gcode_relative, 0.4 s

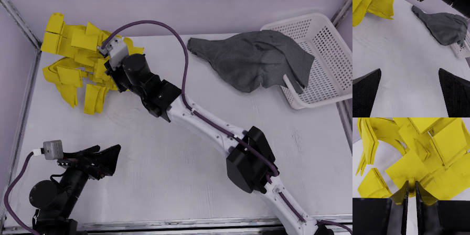R 489 223 183, 65 71 -26, 73 -68 -1, 9. L 255 230 166, 94 -33 -12, -19 -77 61, 88. Camera 35 32 856, 40 0 -92, -3 -100 -1

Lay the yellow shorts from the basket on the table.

T1 G91 G1 X1.7 Y5.8 Z-21.6 A-0.1 B0.3 C0.7 S0.0
